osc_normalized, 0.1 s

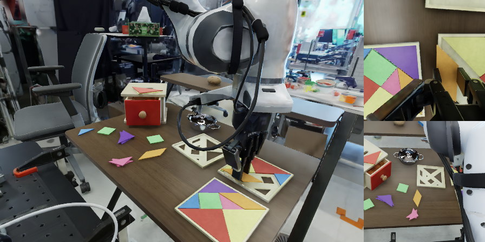R 618 -177 29, 0 0 -100, 100 -1 0, 29. Camera 249 -348 318, 65 64 -41, 71 -70 4

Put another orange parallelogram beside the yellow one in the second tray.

[0.000, 0.000, 0.000, 0.000, 0.000, 0.000, 0.99]
